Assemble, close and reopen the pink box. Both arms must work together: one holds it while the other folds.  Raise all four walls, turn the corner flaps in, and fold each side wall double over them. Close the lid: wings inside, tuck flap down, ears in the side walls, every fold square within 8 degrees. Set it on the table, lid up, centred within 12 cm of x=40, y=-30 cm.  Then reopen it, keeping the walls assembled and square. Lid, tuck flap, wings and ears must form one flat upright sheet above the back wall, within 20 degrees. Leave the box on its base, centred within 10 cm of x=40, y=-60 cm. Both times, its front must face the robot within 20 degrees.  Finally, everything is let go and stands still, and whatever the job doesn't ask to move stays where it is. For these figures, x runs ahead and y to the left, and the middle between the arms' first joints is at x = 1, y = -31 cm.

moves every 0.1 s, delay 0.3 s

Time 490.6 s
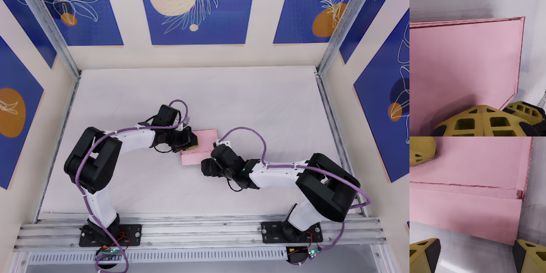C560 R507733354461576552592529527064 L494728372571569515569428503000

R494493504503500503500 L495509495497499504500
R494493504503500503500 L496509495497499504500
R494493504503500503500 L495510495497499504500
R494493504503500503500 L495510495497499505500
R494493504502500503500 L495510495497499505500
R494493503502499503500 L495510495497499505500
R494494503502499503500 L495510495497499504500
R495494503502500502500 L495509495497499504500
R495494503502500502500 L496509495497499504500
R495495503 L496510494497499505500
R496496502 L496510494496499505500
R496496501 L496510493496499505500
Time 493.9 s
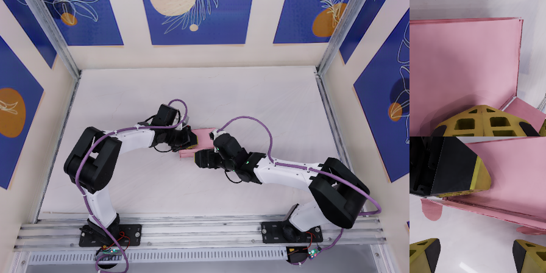C560 R499719357444566549583543536065 L493728373571569516569428503000

R542544491491507482500 L497510491496500504500
R542545491490508482500 L497510491496500504500
R543545491490508482500 L497510491496500504500
R542545491490508482500 L497510491496500504500
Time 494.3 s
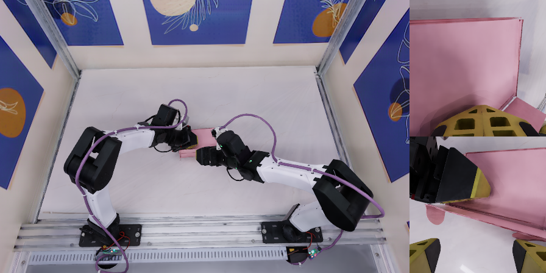C560 R500717358443565550582544537065 L493728373571569516569428503000

R538540491491507483500 L497510492496500504500
R530532491492505485500 L497510492496500504500
R523524492494504488500 L497510491496500504500
R518519493495503490500 L497510491496500504500
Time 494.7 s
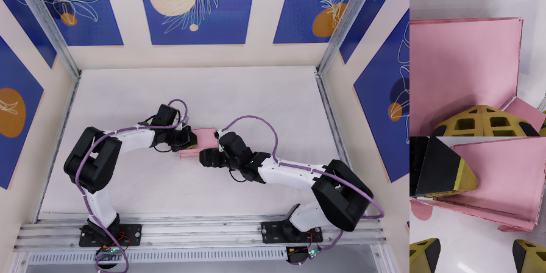C560 R504721358446568550584542534065 L493728373571569516569428503000

R513515493495502492500 L497510492496500504500
R509511494496501494500 L497510491496500504500
R505507495497500497500 L497510491496500504500
R502504497 L497510491496500504500
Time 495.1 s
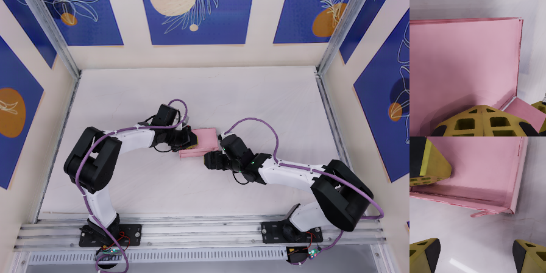C560 R509726357454573550588536530065 L493728373571569516569428503000

R500502499 L497510492496500504500
L497510492496500504500
L497510491496500504500
L497510491496500504500
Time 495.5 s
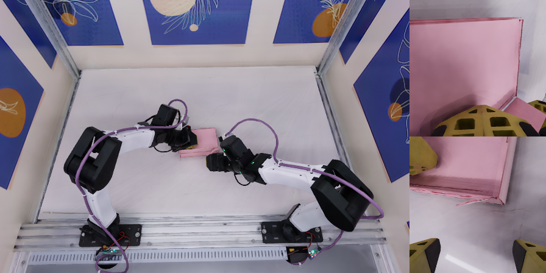C560 R511728356457576548590533528065 L493728373571569516569428503000

L497510492496500504500
R498501499 L497510492496500504500
R498501499 L497510492496500504500
R498500499 L497510491496500504500
R498500500 L497510491496500504500
R498500500 L497510492496500504500
R500497490504500499495 L497506492496500504500
R502493481508499497495 L497502491496500504500
R504488474513499496494 L497498492496500504500
R505480476516500497494 L497494492496500504500
R506482489518499495494 L497485492496500504500
R507487500519498492494 L497477492496500504500
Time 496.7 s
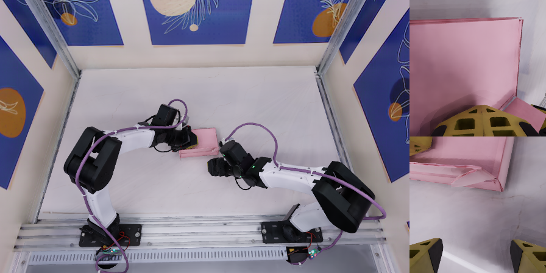C560 R512730351458577548590529532059 L493728373571569516569428503000

R506491507520495489494 L497477494497499504500
R502488509522492488495 L499476497
R497484510524490489500 L493468501504497506507
R495482510525489490500 L487460503507496511507
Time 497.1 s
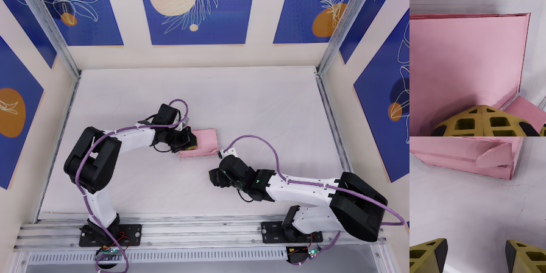C560 R513728344460573555589518541051 L492728371569572512571430506000

R495483510524488490500 L482453505509494515508
R495483510524488490500 L480447507511494516505
R493482510524488490495 L481441511514494515506
R493482508524488490495 L480440511515494515505
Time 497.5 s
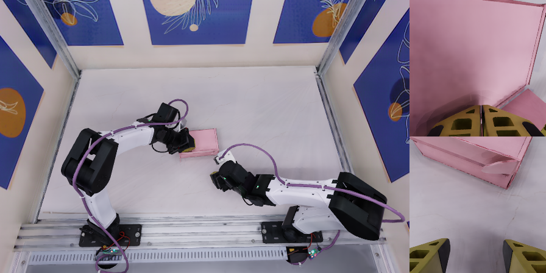C560 R513728345462568562584498554048 L488728368561579510578438512004

R493482508524488490500 L479444509515496517510
R493483508524488489500 L478448506515497520507
R493483508524488489500 L477450505515498521511
R492482507524487490500 L475451503516498522508
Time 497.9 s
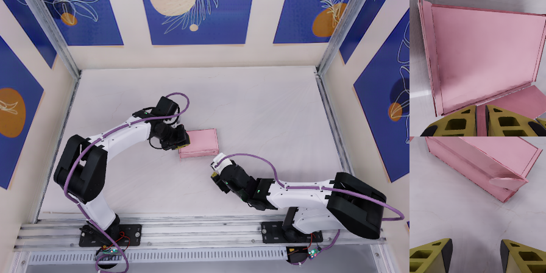C560 R513727346460561568574478564043 L482720368545588516587453513012

R492482508524487491500 L473450504516498522511
R492483508523488492500 L473449505516498521508
R492483508519492495500 L481452507515498514500
R492482508517493497500 L482454506514498513508
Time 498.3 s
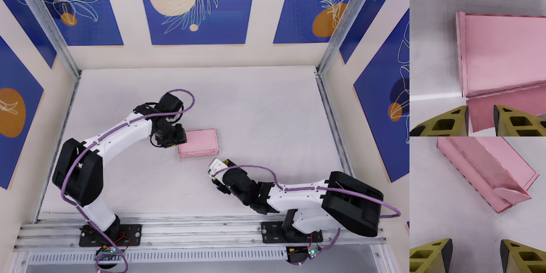C560 R513727346457554572559456568043 L475716367523595520596474511026

R493481508516494499500 L484456505514498511507
R494483507515494499500 L486455506514499510500
R494484506513495499500 L488457507514499508500
R493484507515493498500 L492459508513499504500
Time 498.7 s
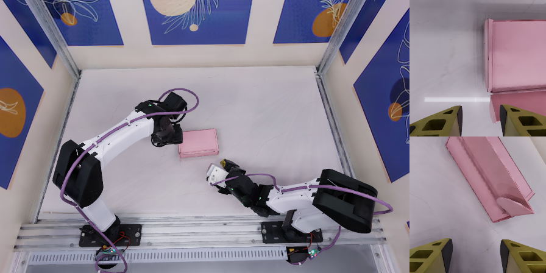C560 R512727347453548574545441567043 L469712366505597524599493510036

R493485507518491496500 L496461508513499501500
R494487507520488494500 L500463508512499498500
R491484506521486493500 L502463509512499497500
R488480506522485495500 L503463509512499496500
